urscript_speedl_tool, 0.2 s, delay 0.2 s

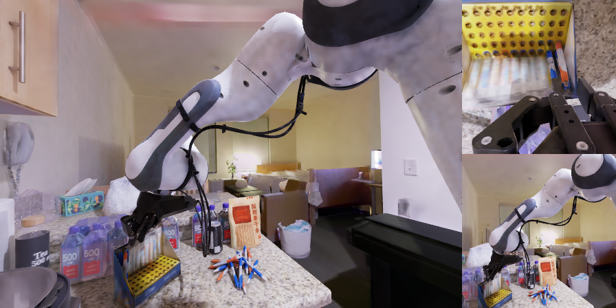R -283 240 511, -42 90 11, -44 -9 -89, 24. Camera 417, 0 -1 100, 100 2 0

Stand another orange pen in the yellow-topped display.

speedl(in_tool([0.087, -0.107, -0.004, 0.07, 0.42, -0.15]), a=5)
rq_move(186)
